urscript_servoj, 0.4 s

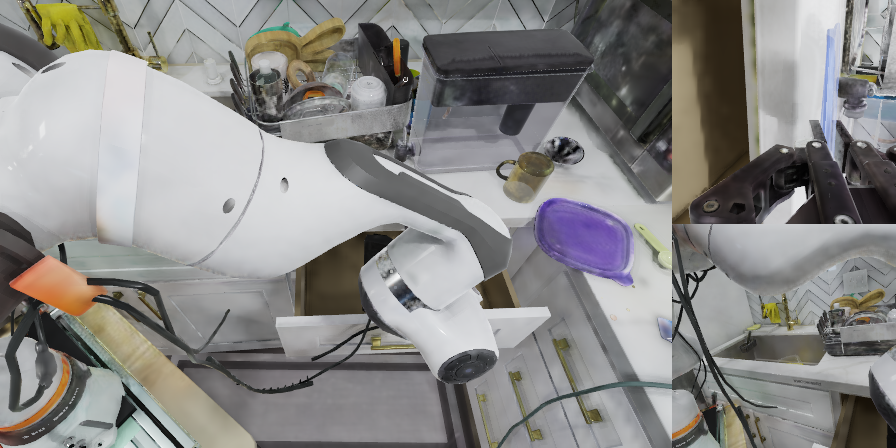R joints -52 29 7 -109 78 113 -45, 591 -311 29, 73 55 -39, 31 24 92, 11. Camera 163 -448 569, 49 36 -79, 59 -81 0
servoj([-0.9106, 0.5098, 0.1149, -1.8950, 1.3527, 1.9742, -0.7871])
rq_move(222)

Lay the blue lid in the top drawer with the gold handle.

servoj([-0.9220, 0.4323, 0.1087, -1.9183, 1.3070, 1.9366, -0.7260])
rq_move(254)
